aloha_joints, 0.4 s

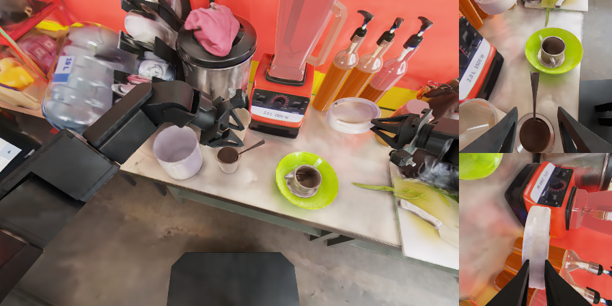R joints -21 69 50 -90 31 -1 -20, 542 -353 181, 68 58 -45, 35 29 89, 17. L joints 36 -22 -44 84 48 -55 -52, 507 -2 182, -2 -76 -65, -100 5 -2, 45. Torso joints 13. Base. Camera 218 25 594, 50 -1 -86, 0 -100 1
[0.628, -0.391, -0.766, 1.470, 0.843, -0.965, -0.916, 0.45, -0.360, 1.213, 0.878, -1.576, 0.546, -0.021, -0.352, 0.17, 0.013, 0.000, 0.000, 0.000]

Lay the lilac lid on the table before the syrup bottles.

[0.650, -0.364, -0.783, 1.443, 0.845, -0.965, -0.924, 0.44, -0.410, 0.943, 0.904, -1.166, 0.678, -0.147, -0.494, 0.00, 0.013, 0.000, 0.000, -0.003]
